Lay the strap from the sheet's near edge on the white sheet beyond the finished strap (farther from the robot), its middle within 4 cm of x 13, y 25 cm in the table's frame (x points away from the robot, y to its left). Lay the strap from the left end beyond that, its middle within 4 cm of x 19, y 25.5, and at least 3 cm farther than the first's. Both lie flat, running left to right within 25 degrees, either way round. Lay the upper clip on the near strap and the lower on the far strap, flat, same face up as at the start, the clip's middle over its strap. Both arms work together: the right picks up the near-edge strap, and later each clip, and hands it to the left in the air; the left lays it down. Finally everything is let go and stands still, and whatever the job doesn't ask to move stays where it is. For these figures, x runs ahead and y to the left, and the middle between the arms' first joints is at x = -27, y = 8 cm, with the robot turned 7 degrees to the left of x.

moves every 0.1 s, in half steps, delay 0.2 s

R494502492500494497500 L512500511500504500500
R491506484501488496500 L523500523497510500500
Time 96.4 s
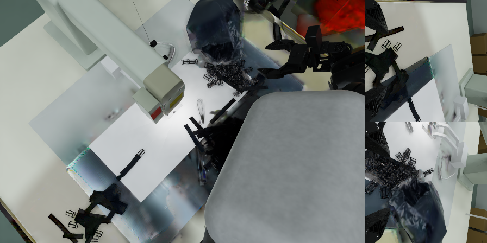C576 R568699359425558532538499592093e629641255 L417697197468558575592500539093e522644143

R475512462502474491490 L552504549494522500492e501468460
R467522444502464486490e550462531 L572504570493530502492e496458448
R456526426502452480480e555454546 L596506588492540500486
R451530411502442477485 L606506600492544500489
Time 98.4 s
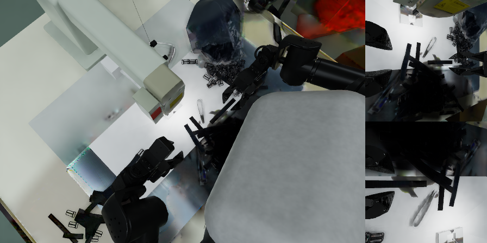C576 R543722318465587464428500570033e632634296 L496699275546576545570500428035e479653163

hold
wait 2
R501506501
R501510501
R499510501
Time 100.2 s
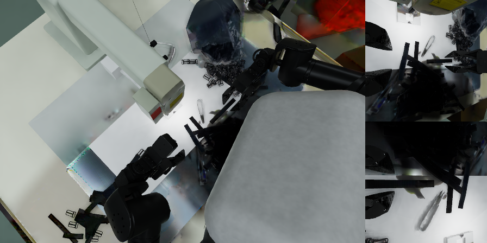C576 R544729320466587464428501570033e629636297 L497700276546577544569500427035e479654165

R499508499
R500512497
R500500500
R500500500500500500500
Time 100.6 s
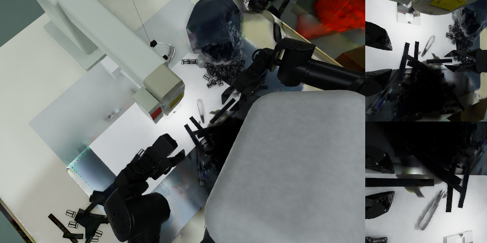C576 R543729320465587464428500569033e629636297 L497700276546577544569500427035e479654165

hold
hold
R501502499500500500467
R501502499500500500467
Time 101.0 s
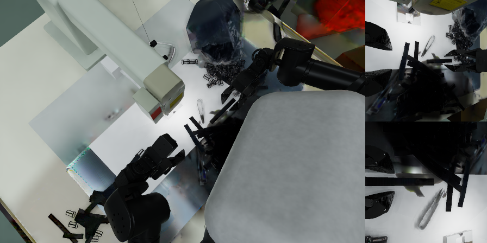C576 R543729320465587464428500569033e629636297 L497700276546577544569500427035e479654165

R501498499500500500476
R501498499500500500485
R501498499500500500485
R500498500500500500485
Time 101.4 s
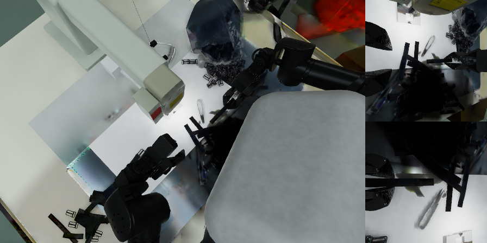C576 R543729320465587465428500569016e629636297 L497700276546577544569500427035e479654165

hold
R499484499
R499468499497500503490
R499432499495500506490
R501404501495502506490
R485386489495502509490
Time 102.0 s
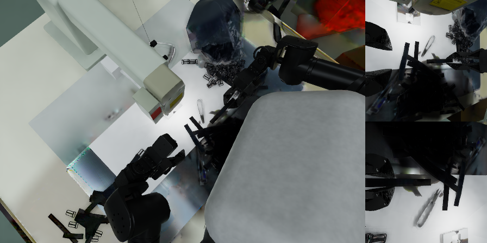C576 R543722320464585462428500570016e631634297 L497700276546577544569500427035e479654165

R472386475492502509490
R442420442491500510490
R415456421492502512490
R397482400489500512490
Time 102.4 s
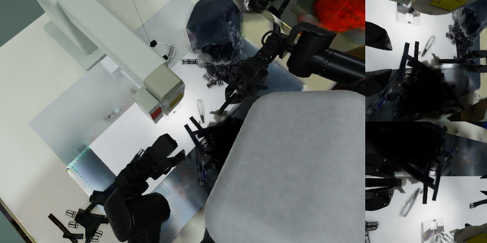C576 R539703316460582459429501571016e635631295 L497700276546577544569500427035e479654165

R391492397491500513490
R392498398492500512490
R397496400491500510490
R412494419492500509490
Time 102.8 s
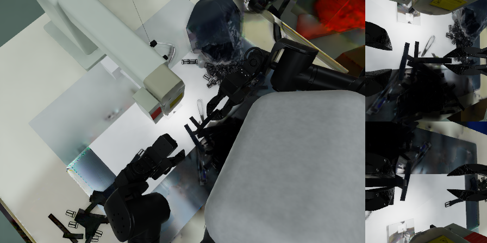C576 R520700298454576455431500572016e628639293 L497700276546577544569500427034e479654165

R427494432493500507490
R451496456496500507490
R467496471497498506490
R485500489
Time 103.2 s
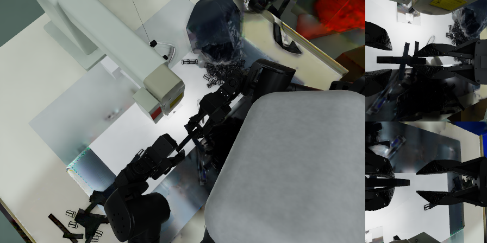C576 R504700282449571452431500572016e619647289 L497700276546577544569500427034e479654165

R491498498
hold
hold
hold
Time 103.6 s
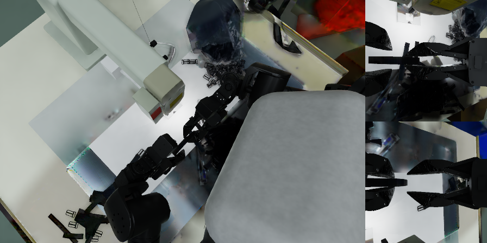C576 R502700281449571451431500572016e617648289 L497700276546577544569500427034e479654165

hold
hold
L504508504
L509514508
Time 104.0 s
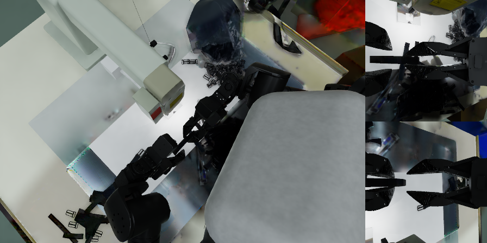C576 R502700281449571451431500572016e617648289 L497700276546577544569500427034e479654166

L512514511
L512512511
L507508507501502499466
L503504503501502499466
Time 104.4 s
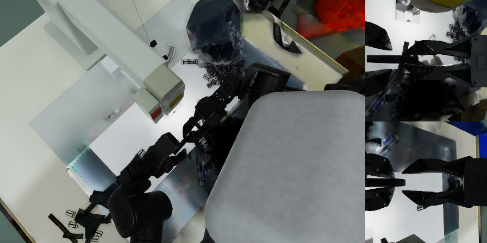C576 R502700281449571451431500572016e617648289 L499702277546577544569500427034e480654166

L499500501500500500476
L499498501500498500484
L499498501500498500484
L499500501500500500484
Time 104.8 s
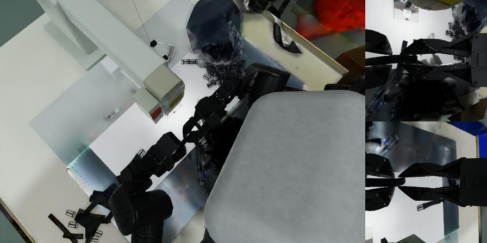C576 R502700281449571451431500572016e617648289 L499703278547576544568500427017e480655167

R501500499500500500516
R503500500500500500516
R503500500500500500514
R501500501500500500506
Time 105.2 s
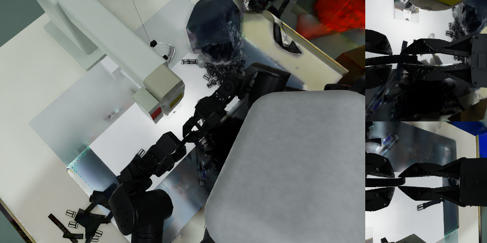C576 R502700281449571451431500572025e617648289 L499703278547576544568499427017e480655167

L486504495499500501490
L472508489496500504490
L438518474492500509490
L409528464489498512490
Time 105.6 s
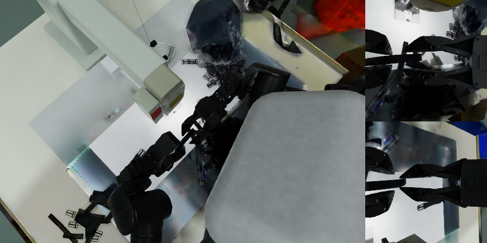C576 R502700281449571451431500572031e617648289 L497703277546577543568500427017e478654167

L376530464487498515490
L364528469485498516490
L352520489484498518490
L353514500484498518490
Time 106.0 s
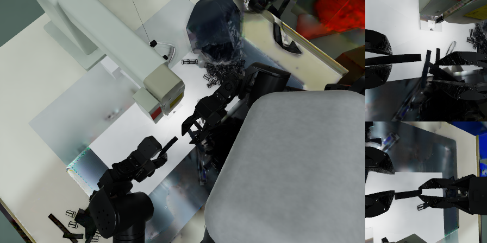C576 R502700281449571451431500572031e617648289 L475709270538585536569500427017e470650167

L361506515486498519490
L374506518485498516490
L416528525489500509490
L452552527493500507490
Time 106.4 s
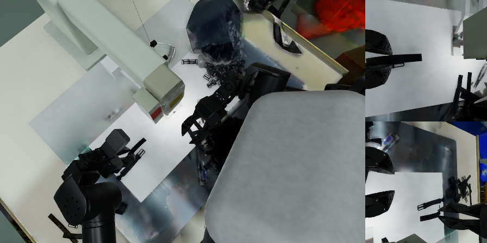C576 R502700281449571451431500572031e617648289 L448711272527592527570500428017e461647175

L494572522
L518576519
L519560509
L513542501
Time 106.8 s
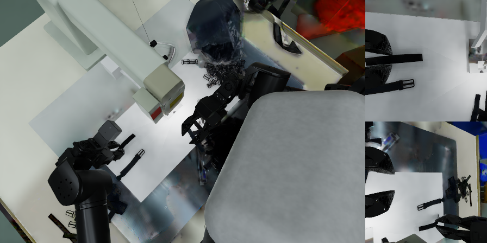C576 R502700281449571451431500572031e617648289 L442721277524594525570501428017e459646183

L503520497499500499517
L505508497499500499517
L504502498499500499515
L504502498500500500507
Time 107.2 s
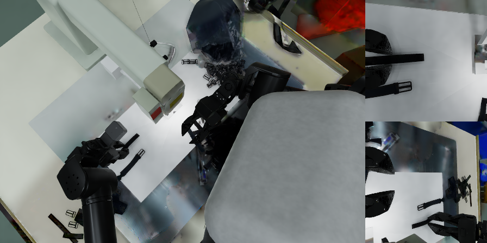C576 R502700281449571451431500572031e617648289 L443728278524594524570500428027e461648185

hold
hold
hold
hold
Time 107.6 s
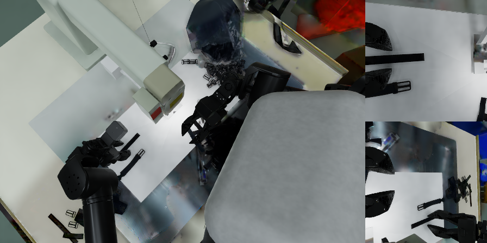C576 R502700281449571451431500572031e617648289 L444728278524594524570501428033e461648185

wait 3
R507504507 L500486500500494500500
R515506513501502499500 L500474500500488500500
R536514535504506496500 L494450495500474500500
R551518548504506496500 L485434487500462500500
R569524567507508495500 L468442464501454499500
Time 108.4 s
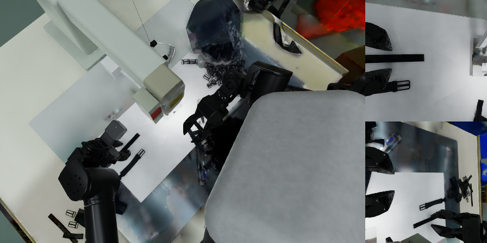C576 R505701284449571452432500573031e620646289 L443723276521594526577500436033e462648183

R580532579508510494500 L453458439501448499500
R587532586508512491500 L433482410500444500500
R587530589508512491500 L424494402503444500500
R584526592509510492500 L418502394501442499500
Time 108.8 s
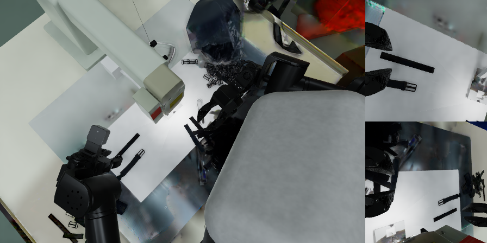C576 R520705298449575459436498577031e629639289 L434715265511594532595500468033e466650175

R585526594509510492500 L417500391500440500500
R582520597509512492500 L418500394500440500500
R579518598508512491500 L419500395501442499500
R576514598508510494500 L419500395501440499500
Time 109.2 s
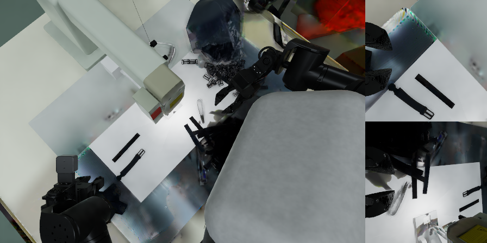C576 R536710316450580467441496580031e635633290 L417715243496594533600500510033e472651167

R575512599508510494500 L419502393500440500500
R575510605508512491500 L419502393501440501500e520514520
R571506604508510491500 L416502393501440501500e512514532
R567502605508510494500 L428512406503446497500
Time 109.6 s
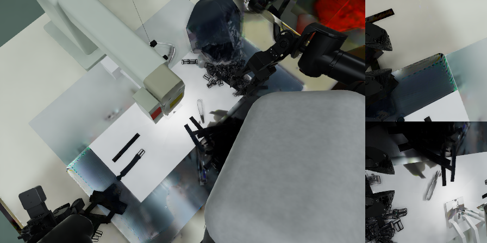C576 R549712334451583474445494583031e638629292 L403715224484594530589501545033e475652166

R567502605508510494500 L430518416503450500500
R559514593508510494500 L456538447503466500500
R548526581507508495500 L480556474503482497500
R530544548504504498500 L497548495503494497500
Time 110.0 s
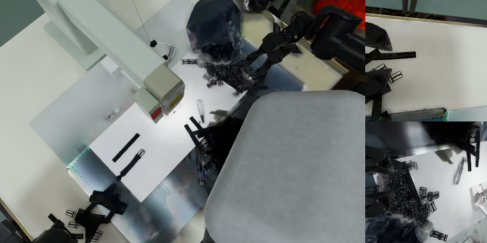C576 R564713356454587483451491587031e636627299 L387720204473594521566502575033e477654172

R514552526 L499530499e510506522
R505544507 L499514504e507504517
R500528503 L500506506
R497512500 L499498504
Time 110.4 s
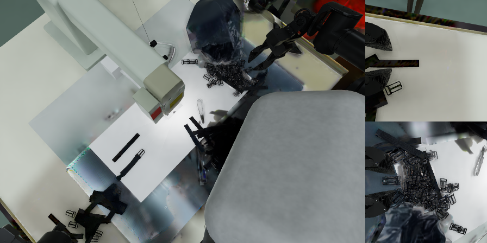C576 R569721362455588485452490587031e633628303 L387727203474594521564501576033e478656176

R497504500 L499498504
L499498504
hold
hold
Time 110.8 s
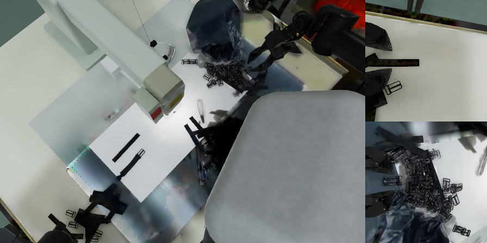C576 R569723363455588485452490587031e632629303 L387727203474594521564501577033e478656177

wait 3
R504508498 L503508503
R508516497 L507514504
R507512495 L507512504
R504510498 L504512501
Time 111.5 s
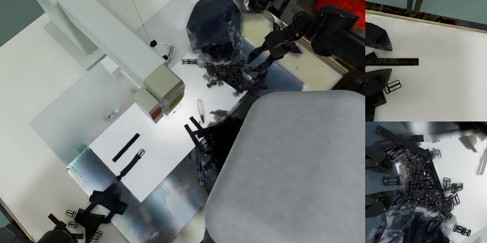C576 R569724363454588485452490587031e631630303 L387728204474594522564500577033e478656178

R503510500 L503512500
R504512498500498500500 L503512500
R501510499 L503510500
R500508500 L503508500
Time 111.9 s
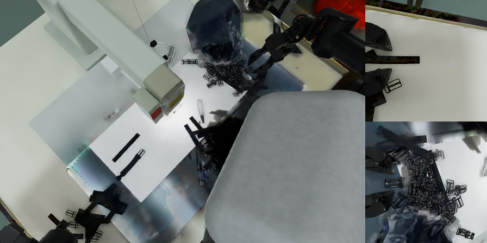C576 R570727362454588485452490587031e631630303 L388730205474594522564500577033e479656179

R500508500 L500508500
R500510500 L501512499e499498489
R500506500 L500508500e498498487
R500504500499500499469 L501504493499502501468
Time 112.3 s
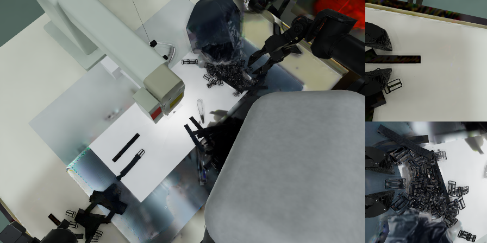C576 R570728362454588485452490587031e630631304 L388732205474594522564500577033e480657179

R501504496499500499469 L503504497500502500468
R503504497500500497478 L504504498499500499476
R503504497501500499483 L507508498500500497492
R504504496500500500483 L507508498500500497492
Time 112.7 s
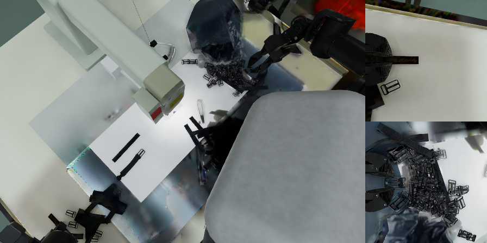C576 R570729363454588485452490587018e629631304 L387731205473594523565500576009e479656178

R504504496499500499483 L507508498499500499492
R504504496 L507508498
R504504496 L508508497
R504504496 L508508497
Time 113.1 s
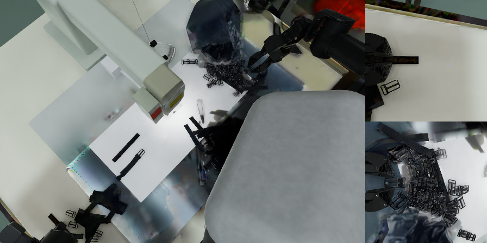C576 R570729363454588485452489587018e629631304 L387731205473594523565500576009e479656178

R504504496 L508508497
R504504496 L510500498500500497521
R504504496 L510494498500500497521
R504504496 L504496498499502499518
R504504496 L499498499499502501507
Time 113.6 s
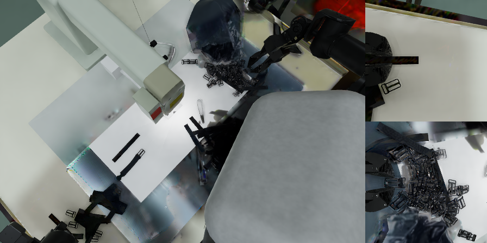C576 R570729363454588485452489587018e629631304 L388731205474594523564499577022e479656177

R504504496 L501504499
R504504496 L503510497
R504504496 L503510497
R504504496 L503508497
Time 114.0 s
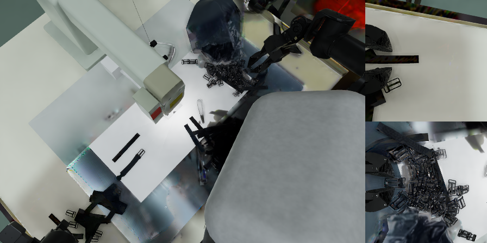C576 R570729363454588485452489587018e629631304 L388731205474594523565500576028e479656177

R504504496 L501506499
R504504496 L501506499
R504504496 L503506497
R504504496 L504506498499500499472
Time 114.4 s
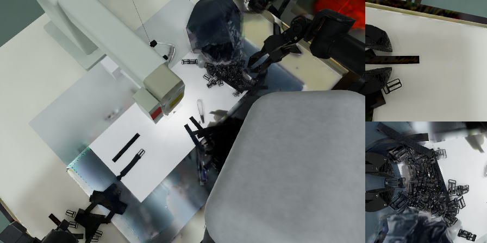C576 R570729363454588485452489587018e629631304 L388732205473594523565500576028e479656177

R504504496 L504506498499500499472
R504504496 L506506500500500497480e497498489
R504504496 L507506501500500497491
R504504496 L508508500499500499492
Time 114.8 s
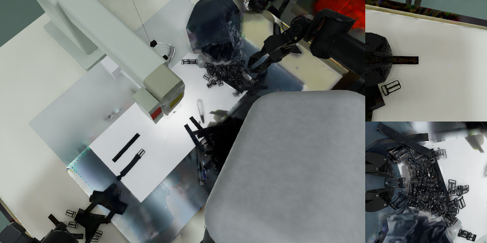C576 R570729363454588485452489587018e629631304 L387731205473594523565500576010e479656177

R504504496 L510508498499500499492
R504504496 L510508498
R504504496 L510508498
R504504496 L510508498
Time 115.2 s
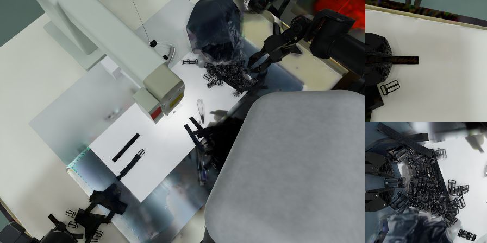C576 R570729363454588485452489587018e630631304 L387731205473594522565501576009e479656176

R504504496 L508508500
R504488496 L508492500
R504474496 L508478500
R500466500 L501470499
R499464504 L496466499
R499478501 L499482499
R499490501 L497492497
